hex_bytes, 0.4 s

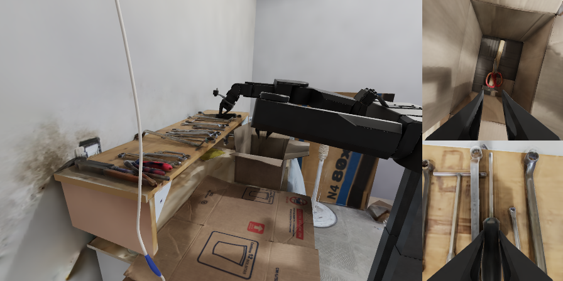R 56 227 1145, -49 86 14, 28 1 96, 27. L 255 303 967, 6 92 39, 98 3 -21, 33. Camera 529, 0 32 95, 100 0 0

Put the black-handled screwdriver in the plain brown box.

8B17E95F67FA7E4803FFF7FD7F28017F87FF813A98
